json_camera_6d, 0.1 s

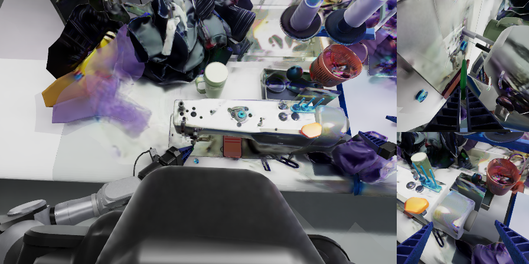R 504 -19 580, -38 -50 78, 89 -42 17, 103. L -29 65 823, 62 -50 60, -3 -79 -62, 11. Camera 865, 0 -30 -95
{"right": {"position": [0.504, -0.019, 0.580], "rotation": [-0.249, -0.757, -0.604, 0.890, -0.425, 0.165], "gripper": 0.103}, "left": {"position": [-0.029, 0.065, 0.823], "rotation": [-0.783, -0.364, 0.504, -0.031, -0.787, -0.617], "gripper": 0.011}}

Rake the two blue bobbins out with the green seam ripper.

{"right": {"position": [0.504, -0.019, 0.580], "rotation": [-0.249, -0.757, -0.604, 0.890, -0.425, 0.165], "gripper": 0.103}, "left": {"position": [-0.027, 0.082, 0.818], "rotation": [-0.777, -0.380, 0.501, 0.000, -0.797, -0.604], "gripper": 0.000}}
